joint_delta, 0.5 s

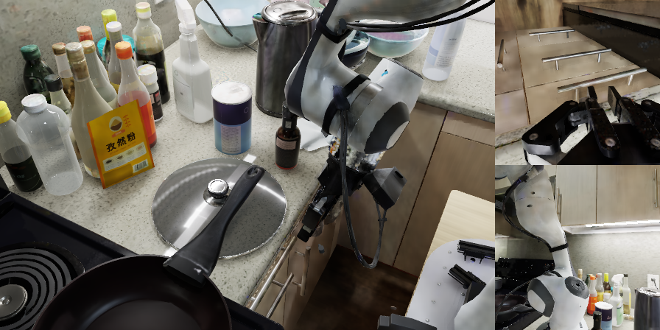R joints -6 12 -9 -157 84 152 -94, 345 -55 -8, 22 38 -90, -2 92 39, 22. Camera 166 477 669, 37 -64 -68, -86 -50 0

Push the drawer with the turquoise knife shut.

R511436492448454522559500
